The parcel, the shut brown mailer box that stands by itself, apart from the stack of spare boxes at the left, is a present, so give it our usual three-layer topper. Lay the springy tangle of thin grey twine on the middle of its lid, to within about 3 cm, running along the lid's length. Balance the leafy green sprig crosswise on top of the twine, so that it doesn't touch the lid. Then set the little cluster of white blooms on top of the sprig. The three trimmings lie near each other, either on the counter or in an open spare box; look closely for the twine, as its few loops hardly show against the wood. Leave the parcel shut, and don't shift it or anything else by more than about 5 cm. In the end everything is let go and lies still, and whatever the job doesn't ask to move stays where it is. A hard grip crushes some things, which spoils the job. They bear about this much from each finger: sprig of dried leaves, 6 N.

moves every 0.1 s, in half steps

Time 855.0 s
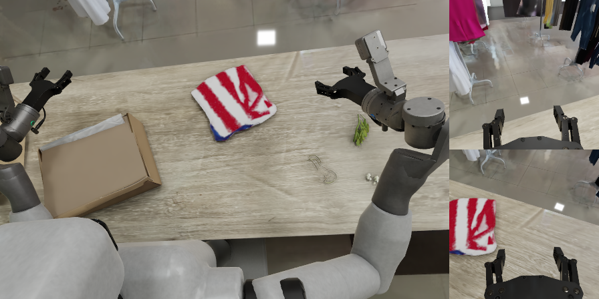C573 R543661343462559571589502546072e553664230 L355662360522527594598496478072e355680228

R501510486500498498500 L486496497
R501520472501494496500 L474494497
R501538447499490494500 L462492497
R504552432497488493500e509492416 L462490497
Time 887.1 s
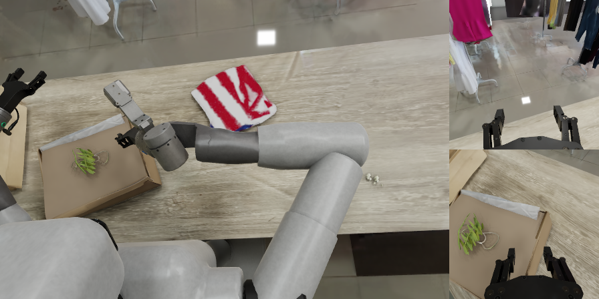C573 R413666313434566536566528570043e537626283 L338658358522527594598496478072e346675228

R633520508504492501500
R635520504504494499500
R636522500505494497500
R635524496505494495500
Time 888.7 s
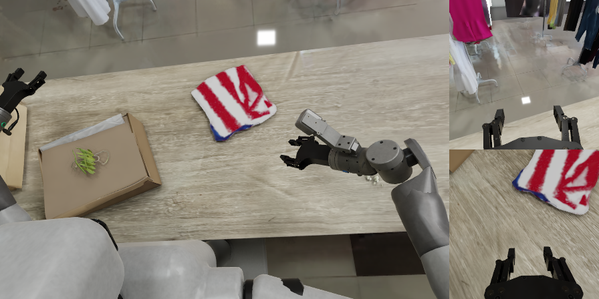C573 R519684300435570529550511586043e571603210 L338658358522527594598496478072e346675228

R634532468500496490500
R634530468502498490500
R632528465502498490500
R633528463502498490500
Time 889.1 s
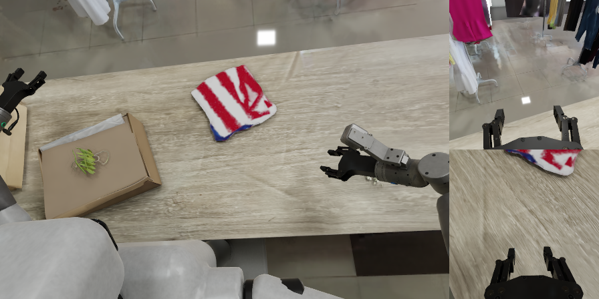C573 R546689294438573528548507588043e571600209 L338658358522527594598496478072e346675228

R630530465502496490500
R626530464500496490500
R625528464500496490500
R607524469501498492500e506508532
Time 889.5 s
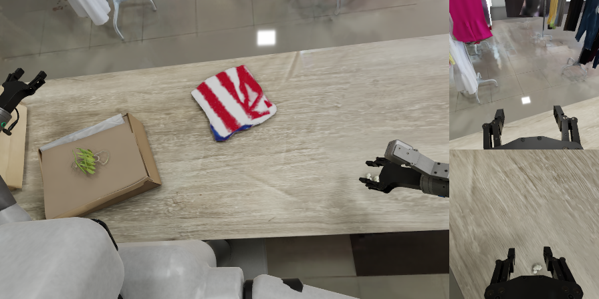C573 R571694287442576527545502589043e572602212 L338658358522527594598496478072e346675228

R590522474501498492500e506508534
R563518477499498494500
R543512486
R520506491
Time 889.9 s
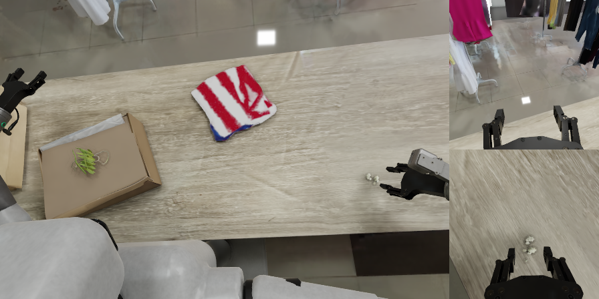C573 R582696284444578527544500590043e572604217 L338658358522527594598496478072e346675228

R507504497
hold
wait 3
R498504498500498498500
R496508499498496498500
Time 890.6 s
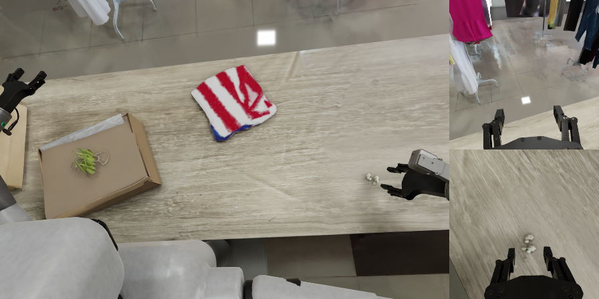C573 R583697283444579527543500590043e573605217 L338658358522527594598496478072e346675228

R496512499
R496512501500496500500
R498512500500494498500
R498512500
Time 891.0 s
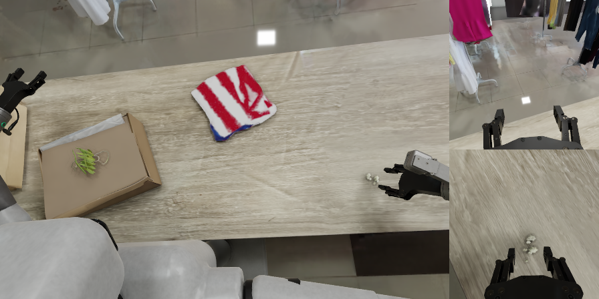C573 R582699284444579525541500591043e573606219 L338658358522527594598496478072e346675228

R498506502
R498508500500496500500
R498510500
R498512500498496498500
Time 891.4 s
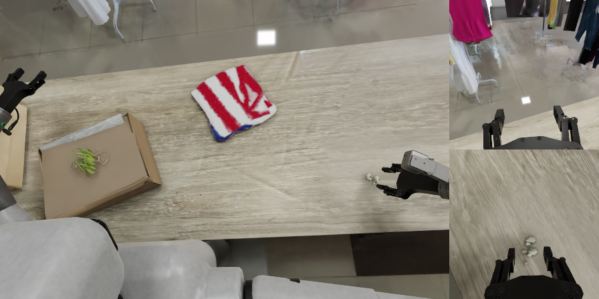C573 R581701284444579524539500592043e573607220 L338658358522527594598496478072e346675228

R498512500
R496510501500496500500
R496512501
R498514500498496498500
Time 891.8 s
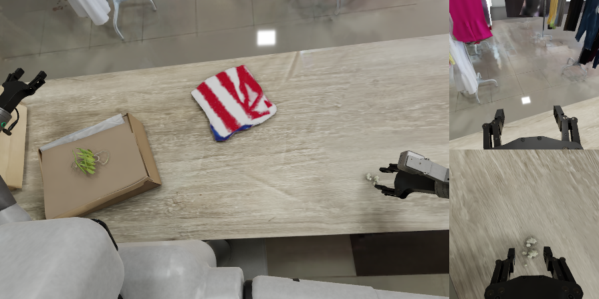C573 R581703284444580522537500593043e573608221 L338658358522527594598496478072e346675228

R498512500
R498508502500496500500
R498510502
R498512500
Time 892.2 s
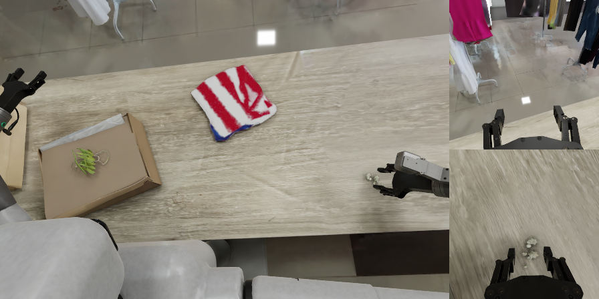C573 R580705284443580521535500594043e573609222 L338658358522527594598496478072e346675228

R498512500
R498512500
R500512500
R500510498498498498500
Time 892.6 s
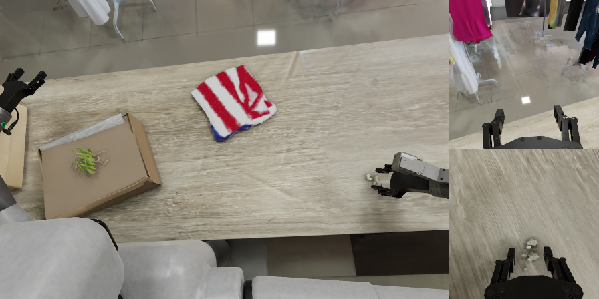C573 R580707284444580521534500594043e573610223 L338658358522527594598496478072e346675228

R500510498
R498510502
R498512502
R500514498
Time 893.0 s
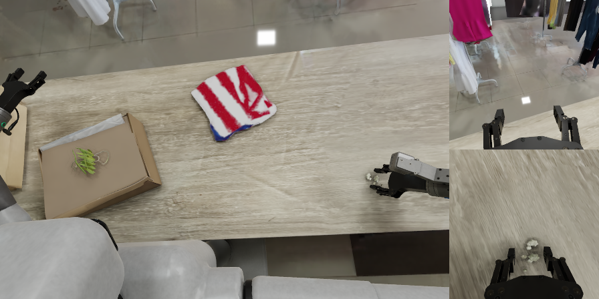C573 R580709285444580520534500594043e573611224 L338658358522527594598496478072e346675228

R500510498
R500506498
R500506500
R500506498
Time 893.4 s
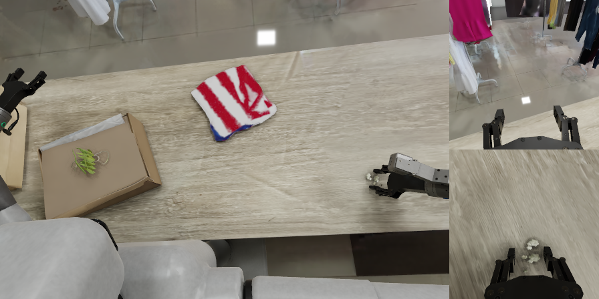C573 R580710285444580520534500594043e573611225 L338658358522527594598496478072e346675228

R500506498
R502504498
R500504500
R500504500
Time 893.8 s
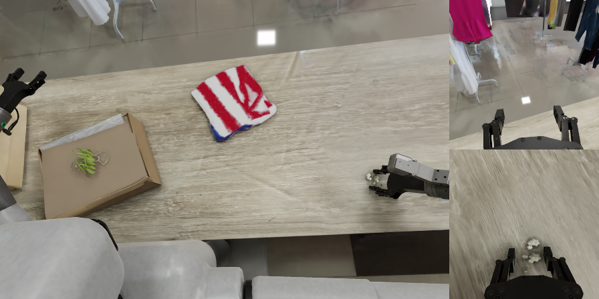C573 R580711284444580520534500594043e573612225 L338658358522527594598496478072e346675228

R500504500
R500504500
R500504500
R500504500
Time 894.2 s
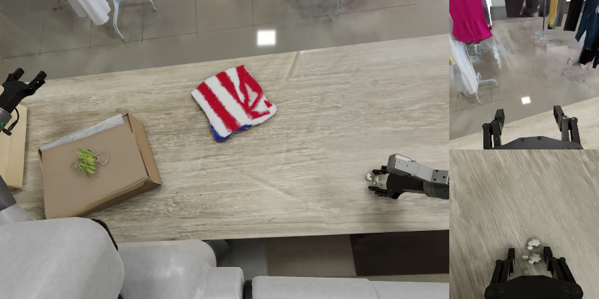C573 R580712284444580520534500594043e573612225 L338658358522527594598496478072e346675228

R500504500
hold
hold
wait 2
R502502502
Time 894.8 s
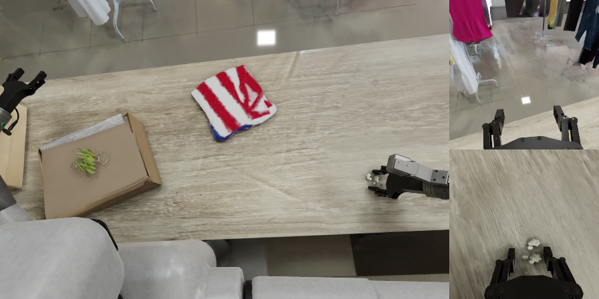C573 R580712285444580520534500594043e573612225 L338658358522527594598496478072e346675228

R502504502
R500504502
R500500500
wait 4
R500498500
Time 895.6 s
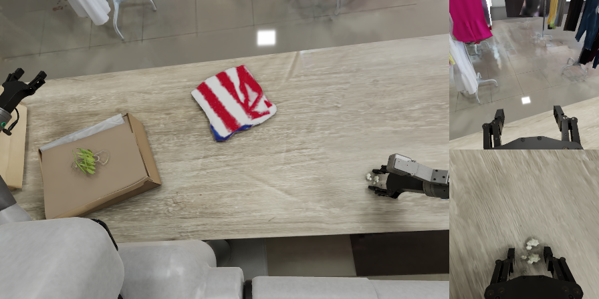C573 R580713285444580520534500594043e573613226 L338658358522527594598496478072e346675228

R500498500500500500468
R500498500500500500468
R500498500500500500479
R500498500500500500495
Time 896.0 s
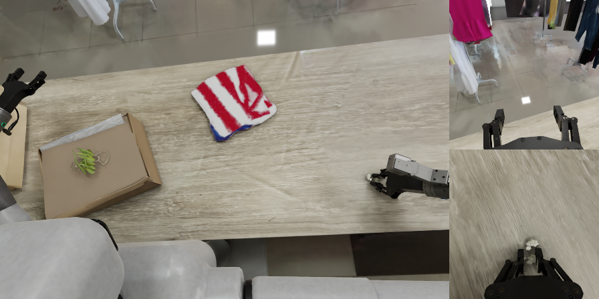C573 R580713285444580520534500594017e573613226 L338658358522527594598496478072e346675228

R502498502500500500495
R502498502500500500495
R500500502500500500505
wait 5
R500486500
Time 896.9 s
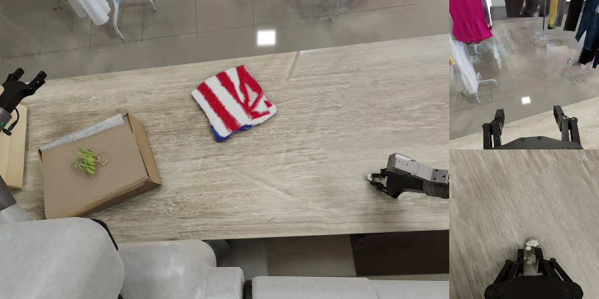C573 R580712285444580520534501594017e573612225 L338658358522527594598496478072e346675228

R500474500
R504458501
R502450500
R502458500
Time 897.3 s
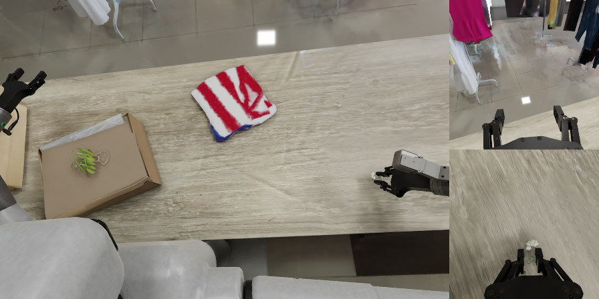C573 R580704285444580519534501594017e573609222 L338658358522527594598496478072e346675228

R502468500
R502484500
R502494500
hold
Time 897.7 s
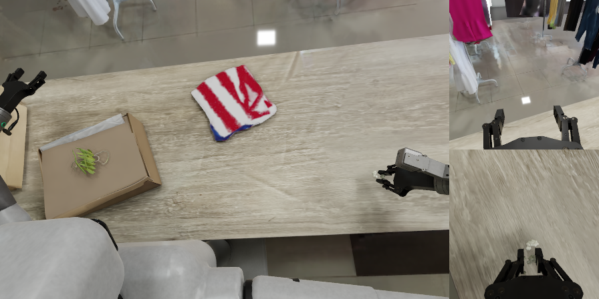C573 R580701285444580520534500594017e573607220 L338658358522527594598496478072e346675228

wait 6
R483498505500502502500
R464494510
R434488516499504506500
R413482523498506510500
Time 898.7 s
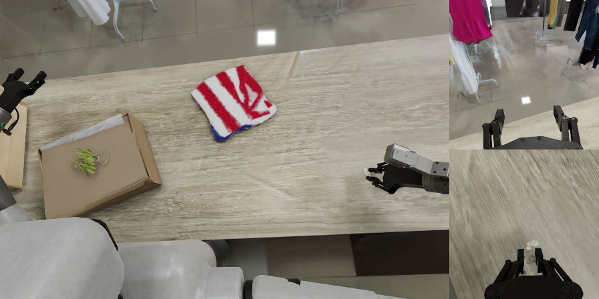C573 R571700287442579521537503593017e573605218 L338658358522527594598496478072e346675228

R389478529498506512500
R374476534497506514500
R366474532497506514500
R366472531498506512500e496482497
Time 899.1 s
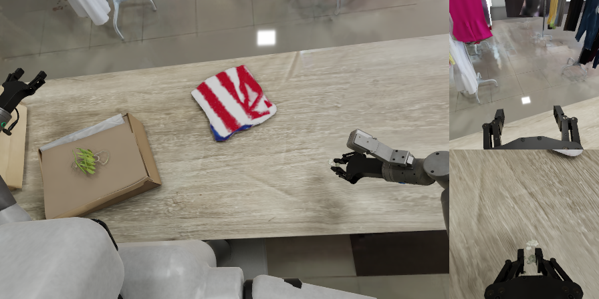C573 R546695294437575523542508590017e572602215 L338658358522527594598496478072e346675228

R364472530498506512500e498486502
R366478522496506511500
R364476522496506511500
R362474524498504510500
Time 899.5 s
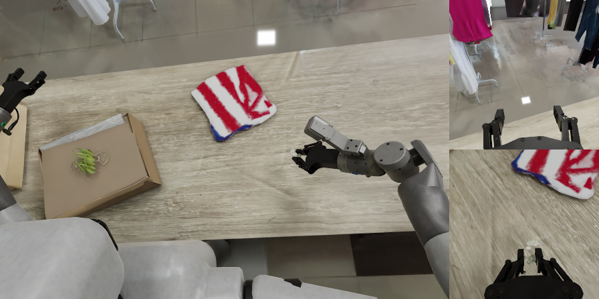C573 R519691300434571525547514587017e572602216 L338658358522527594598496478072e346675228

R360472521498504510500
R360470519498504510500
R361470517499504508500
R361470517499502508500
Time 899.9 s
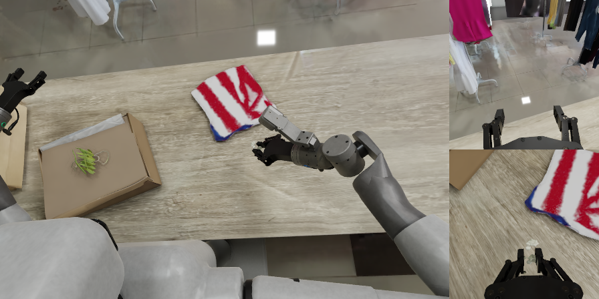C573 R492686305432568527551518584017e573609223 L338658358522527594598496478072e346675228

R359470513499502508500
R360470511499502506500
R359468505499500506500
R359466505499500504500
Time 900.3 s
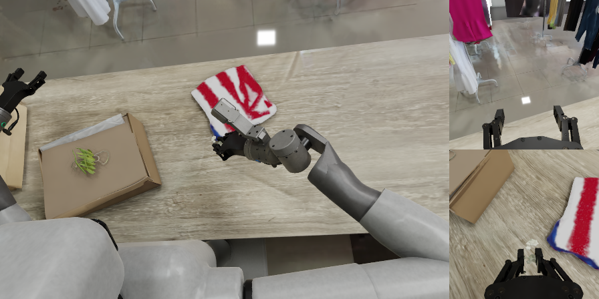C573 R465681308431567528554520582017e570622239 L338658358522527594598496478072e346675228

R360468501
R358466498500498502500e432606607
R359466495498498500500e409606609
R357466490
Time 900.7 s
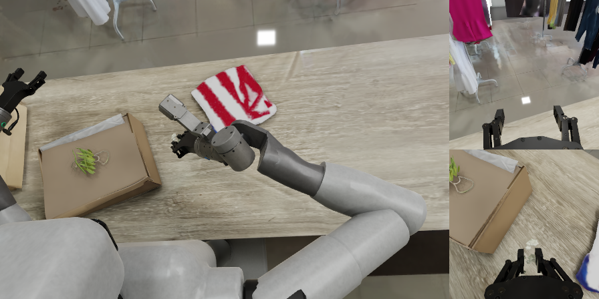C573 R437675308433568529555520581017e555640261 L338658358522527594598496478072e346675228

R360466487498498498500
R361468483499498494500
R360466475499494492500
R363468471500494490500
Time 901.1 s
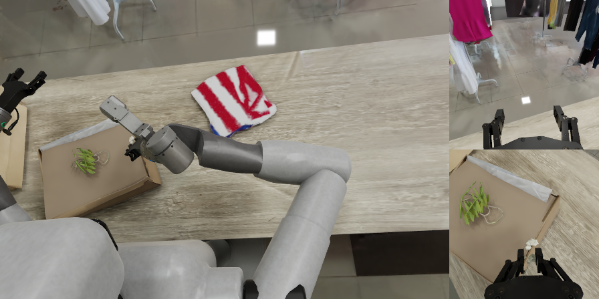C573 R410669304436572527556518581017e528644281 L338658358522527594598496478072e346675228

R370468468501494486500
R373470463501492484500e352418563
R390472466501494484500e374404544
R413476474503494482500
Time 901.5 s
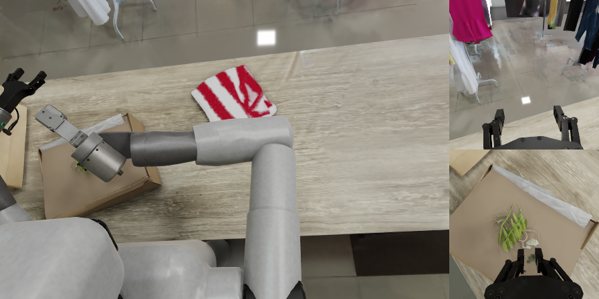C573 R386664297444579524554513583017e501631293 L338658358522527594598496478072e346675228

R440484481502496488500
R458490484501498492500e452440506
R481498492e481452505
R495496503
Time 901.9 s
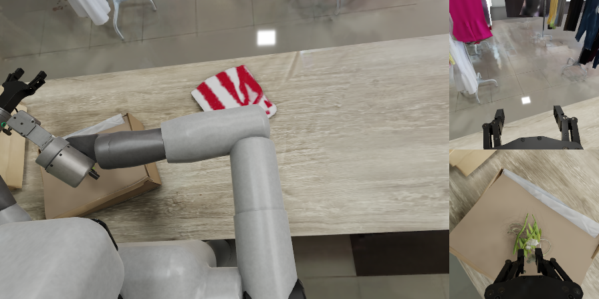C573 R379662295447582524553509584017e491622294 L338658358522527594598496478072e346675228

hold
hold
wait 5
R489512504
R480524511
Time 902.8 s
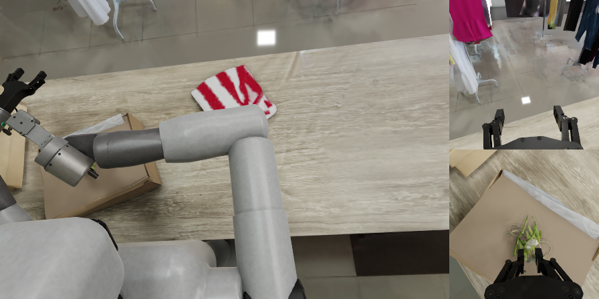C573 R377663295447582524553509584017e490622294 L338658358522527594598496478072e346675228

R477534514500498502500
R477536514e488498498
R486532508e492492501
R494522509
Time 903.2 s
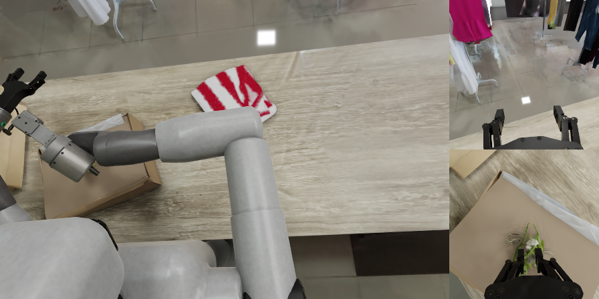C573 R374669297446581523552510585017e488623293 L338658358522527594598496478072e346675228

R497518504
R500520500
R500514500
R502506500
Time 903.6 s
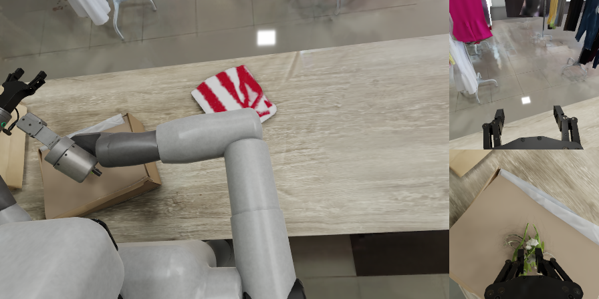C573 R373672298446581523552510585017e488624293 L338658358522527594598496478072e346675228

R502502502500500500519
R500500500500500500519
R502500502500502500514
hold
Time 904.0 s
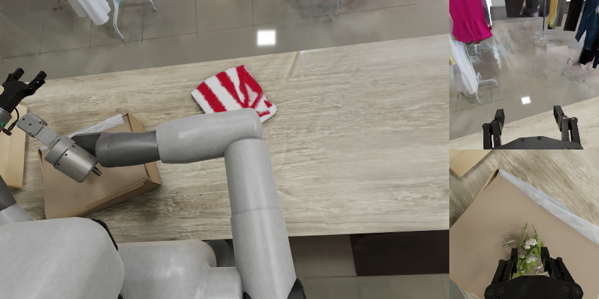C573 R374672298447581524553510584035e488624293 L338658358522527594598496478072e346675228

hold
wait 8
R500486498
R502470498
R506450501
